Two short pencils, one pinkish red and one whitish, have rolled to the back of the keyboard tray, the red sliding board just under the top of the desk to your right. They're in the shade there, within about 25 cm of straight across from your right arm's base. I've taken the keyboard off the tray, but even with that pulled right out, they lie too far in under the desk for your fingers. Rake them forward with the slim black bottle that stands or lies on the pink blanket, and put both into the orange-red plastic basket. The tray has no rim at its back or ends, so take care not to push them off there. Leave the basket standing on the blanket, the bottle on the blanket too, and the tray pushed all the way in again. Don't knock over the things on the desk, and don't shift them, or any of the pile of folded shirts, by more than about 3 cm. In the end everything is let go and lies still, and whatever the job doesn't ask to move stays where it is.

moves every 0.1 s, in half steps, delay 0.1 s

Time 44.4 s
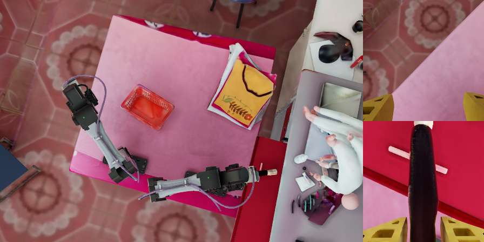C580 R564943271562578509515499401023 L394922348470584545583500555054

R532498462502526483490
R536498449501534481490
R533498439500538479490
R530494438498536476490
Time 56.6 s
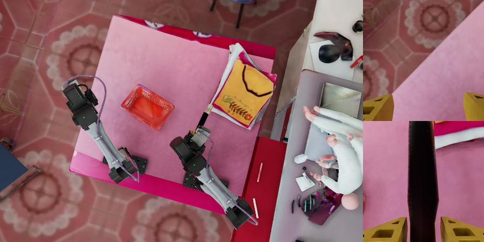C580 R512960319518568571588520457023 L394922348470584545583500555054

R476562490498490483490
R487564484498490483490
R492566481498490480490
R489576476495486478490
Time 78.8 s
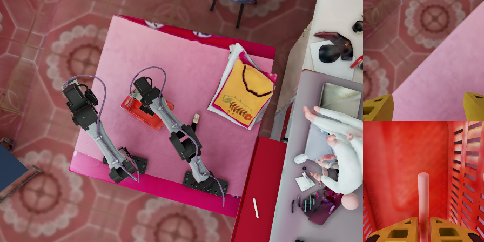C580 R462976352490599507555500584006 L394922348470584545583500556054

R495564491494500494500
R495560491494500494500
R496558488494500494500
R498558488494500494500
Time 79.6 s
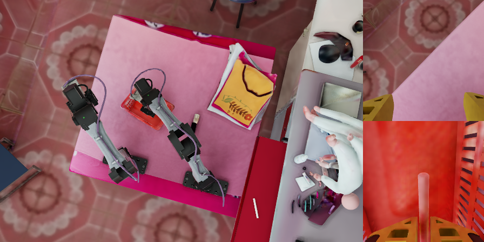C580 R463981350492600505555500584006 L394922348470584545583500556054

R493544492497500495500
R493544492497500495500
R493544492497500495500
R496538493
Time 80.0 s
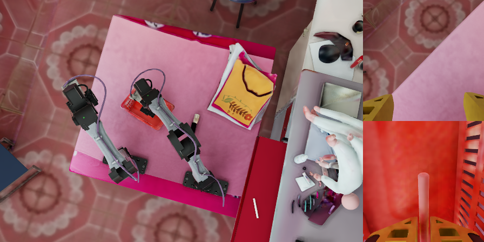C580 R462983350492600505554500584006 L394922348470584545583500556054

R498522496
R499506503
R499498503
hold
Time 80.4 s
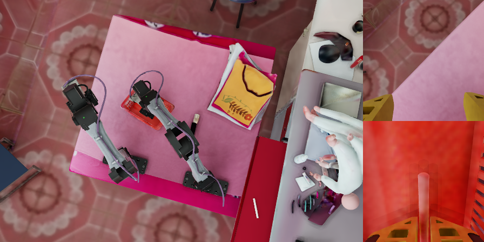C580 R462987350494600504554500584006 L394922348470584545583500556054

hold
hold
hold
R502498499498500501517
R502498499498500501517
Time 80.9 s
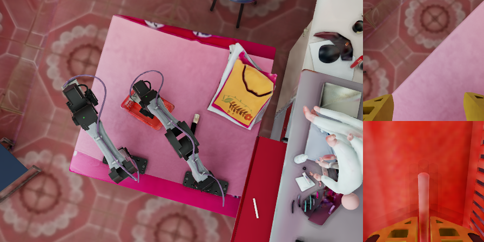C580 R462987350494600504555500584009 L394922348470584545583500556054

R500498500498500501510
hold
hold
hold
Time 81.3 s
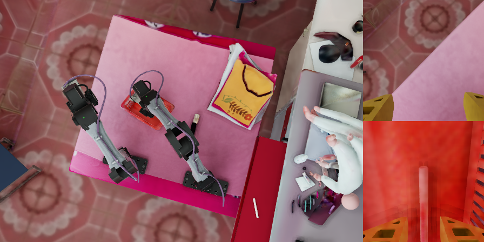C580 R462987350494600504555500584022 L394922348470584545583500556054

R507494492495500498500
R511490483493500495500
R519464472486500491500
R526438463483500489500
R522398472486500491500
R518370479492498498500
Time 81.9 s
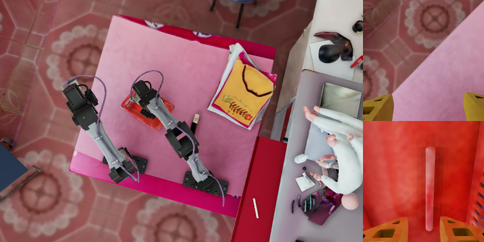C580 R464984347498600499555502584022 L394922348470584545583500556054

R525360484496498505500
R537358485499496512500
R561376478499498514500
R578394476497500515500
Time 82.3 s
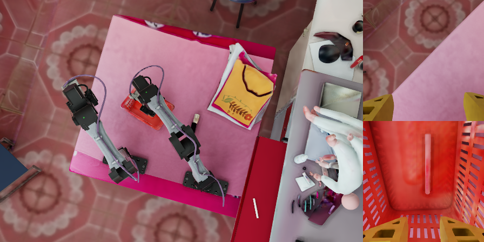C580 R466968347497600498555503583022 L394922348470584545583500556054

R580416471496500514500
R579438462492498511500
R582452454491498509500
R584456454492500511500
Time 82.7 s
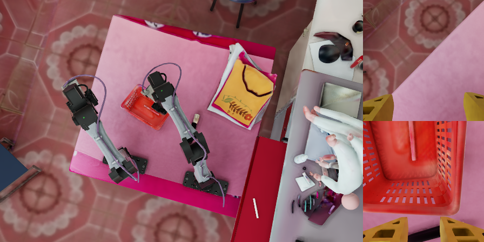C580 R479957346492600498559506581022 L394922348470584545583500556054

R561460462494498510500
R560460463497498511500
R562466460497498511500
R579468453497500511500
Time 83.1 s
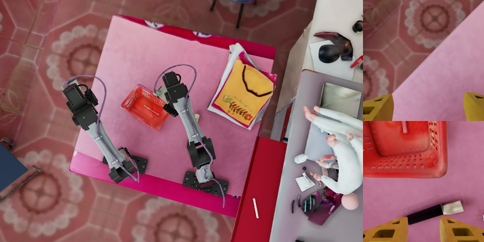C580 R490954343490599496561509579022 L394922348470584545583500556054

R563466461499500510500
R561468461501500511500
R560472456501500511500
R575476450500502509500
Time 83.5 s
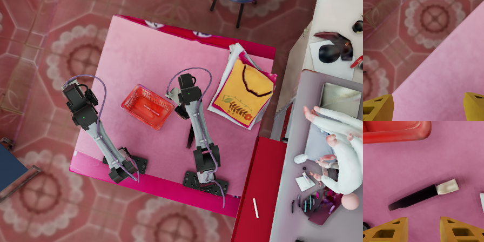C580 R502952339488599496565511575022 L394922348470584545583500556054

R558474460502500508500
R554476457502500508500
R557480453502500508500
R573482445502504508500
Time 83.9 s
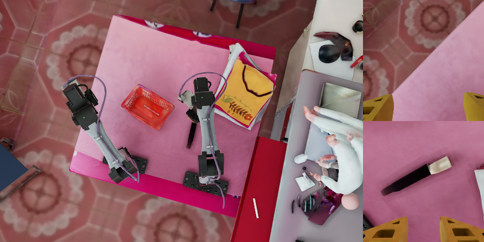C580 R513950336487599497568512572022 L394922348470584545583500556054

R555480454504500507500
R550482450506500506500
R552484449505500504500
R566486442505504504500
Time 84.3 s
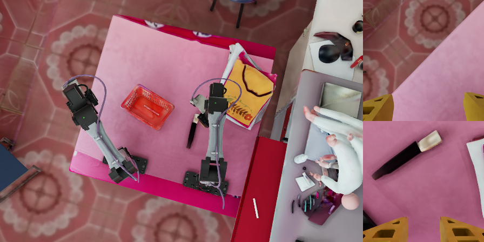C580 R525949331486599499573511568022 L394922348470584545583500556054

R551484452506502503500
R547488448505500502500
R548490442504500500500
R561490433505504497500
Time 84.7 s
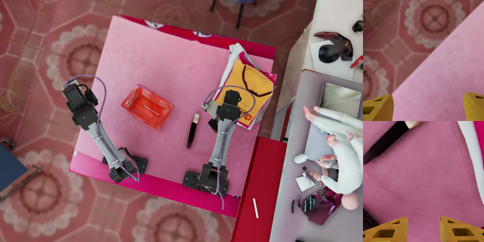C580 R535949325486599502577510563022 L394922348470584545583500556054

R547488443
R543488441504500495500
R546490434503502494500
R557492424502506492500
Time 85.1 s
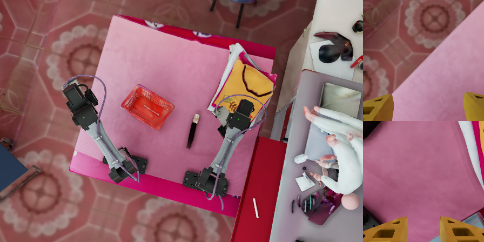C580 R545948318487599506581507558022 L394922348470584545583500556054

R541492437501502493500
R537492434501500493500
R536494428498502492500
R545492414500506491500
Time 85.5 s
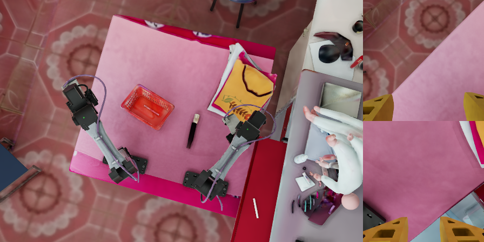C580 R554948310491599508586504551022 L394922348470584545583500556054

R529490432500502491500
R526490429498500492500
R523492424496502493500
R530494409495506491500
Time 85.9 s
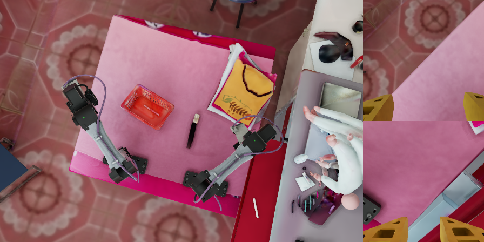C580 R562948300496600509590500544022 L394922348470584545583500556054

R516492428496502493500
R511492428494500494500
R511490424494502494500
R517490409493508495500
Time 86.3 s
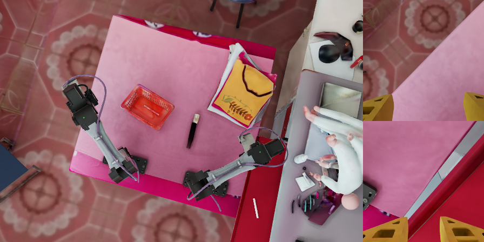C580 R568947289500600508593497537022 L394922348470584545583500556054

R505490429493502495500
R500490429494500497500
R500488425494502497500
R503486410493510495500
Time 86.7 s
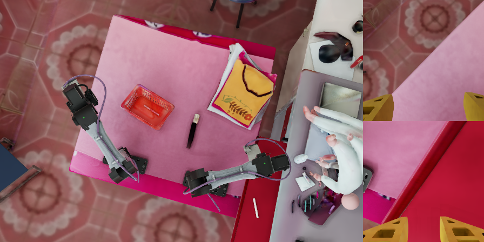C580 R573947277503600505596496529022 L394922348470584545583500556054

R498486433494502497500
R496484434494502497500
R500482428495504498500
R503480412495508498500
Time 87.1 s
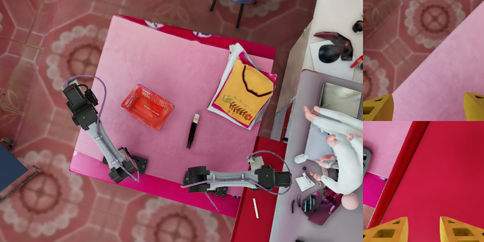C580 R574947265504600503598495520022 L394922348470584545583500556054

R502482436
R497488440496502502500
R495490444496504502500
R495488437498510501500
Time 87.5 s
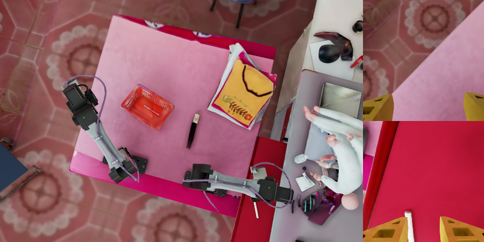C580 R575946254505600501599495512022 L394922348470584545583500556054

R497488447498506501500
R497488461498502501500
R496490471498502501500
R495490473498502501500
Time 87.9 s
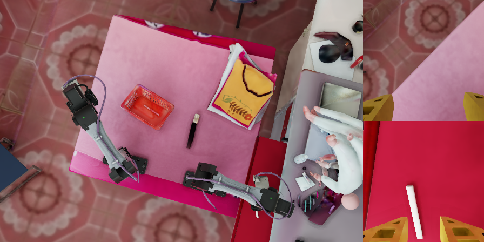C580 R575946246504600501600496505022 L394922348470584545583500556054

R495490473498504501500
R496490475
R495490478498504501500
R495488478
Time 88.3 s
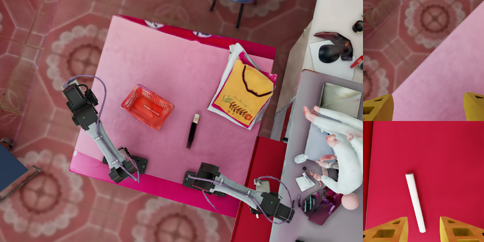C580 R575946243503600501600497501022 L394922348470584545583500556054

R496488480498502501500
R495488482498502501500
R494490489
R493490492
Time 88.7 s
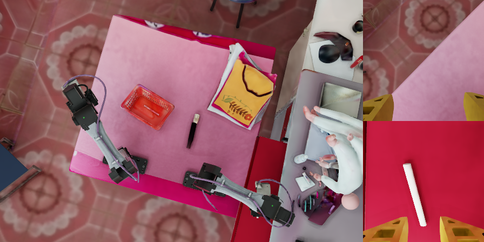C580 R575946240503600501600497498022 L394922348470584545583500556054

R493490495
R493490495
R493490495
R493490495
R494490497
R493492499
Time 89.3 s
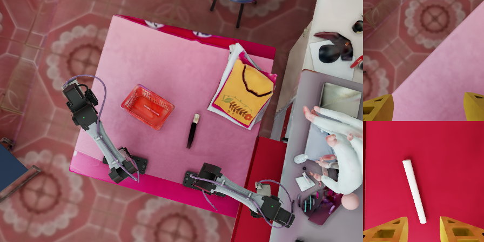C580 R575946239503600501600497498022 L394922348470584545583500556054

R494496501
R494498501
hold
hold
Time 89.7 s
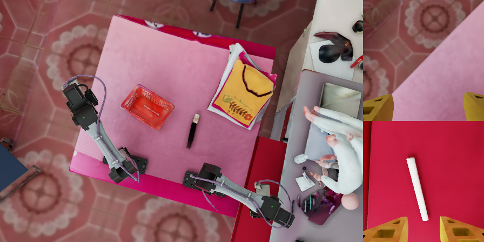C580 R575945239502600501600498499022 L394922348470584545583500556054

hold
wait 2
R505502493495502498508
R509504486491502496508
R512514480484504495505
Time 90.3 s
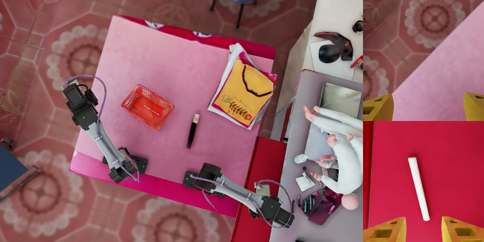C580 R574945239501600500600499499027 L394922348470584545583500556054

R516526475477504494500
R514538483479502495500
R510540493485502497500
R511534499488502495500
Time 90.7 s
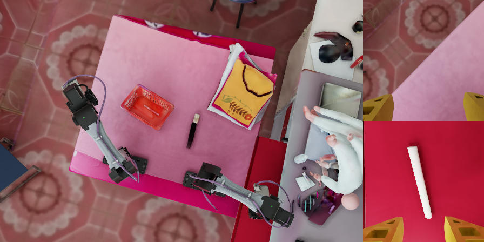C580 R574949236500600493600500499030 L394922348470584545583500556054

R512526501492502493500
R510522501494502494500
R506520503495502496500
R506522506
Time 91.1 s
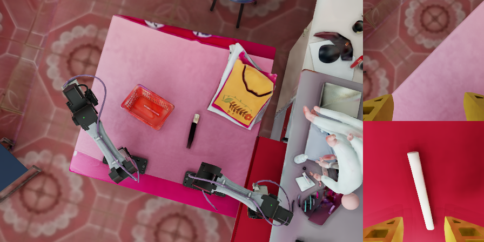C580 R574952236499600491600501500030 L394922348470584545583500556054

R504522507
R504520507498502496500
R503516505
R505514504
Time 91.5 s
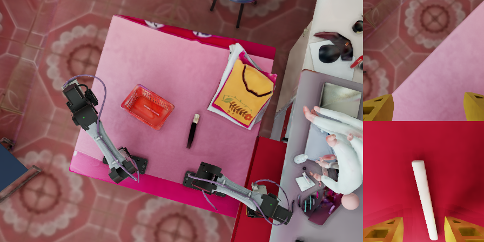C580 R573954237497600491600503500030 L394922348470584545583500556054

R505512504497502495500
R506510503497502495500
R508508502497502495500
R508508502497502495500
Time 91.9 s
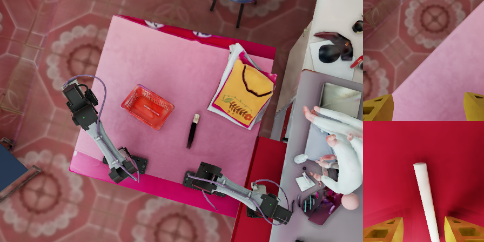C580 R572955237497600491600503500030 L394922348470584545583500556054

R508508502497502495500
R506506503
R505504502
R504504500
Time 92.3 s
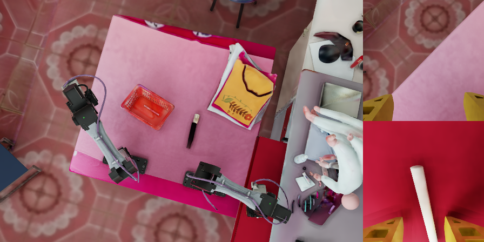C580 R573955237499599490600501500030 L394922348470584545583500556054

R503504501
R503504501
R501504502
R501504502
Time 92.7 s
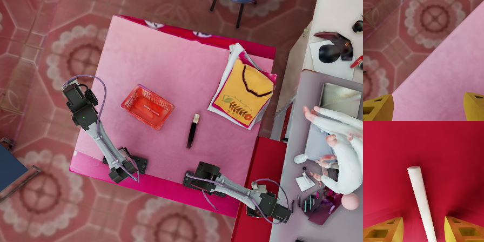C580 R573955237499599490600500499030 L394922348470584545583500556054

R501504502
R501504502
R501504502
R501504502
R501504502
hold
R500504500501500502495
R500504500501500502495
R500504500501500502492
R497504499501502502492
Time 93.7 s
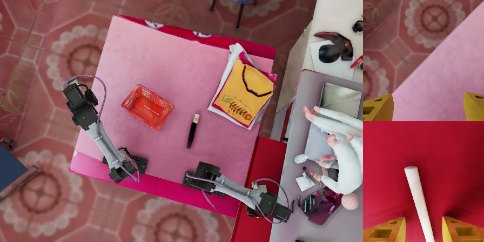C580 R574955237500599489600500499025 L394922348470584545583500556054

R497504499501502502492
R497504499502502504492
R498504501502502504492
R498504501502500504494
